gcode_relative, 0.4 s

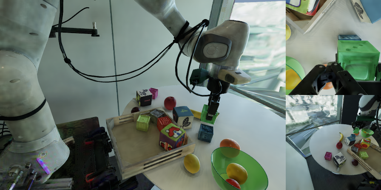R 632 -105 132, -1 -1 -100, 71 70 -2, 48. Camera 189 -450 480, 33 81 -48, 93 -36 2

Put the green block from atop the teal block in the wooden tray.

G91 G1 X-55.4 Y14.8 Z10.0 A-0.1 B-0.2 C-5.5 S8.6
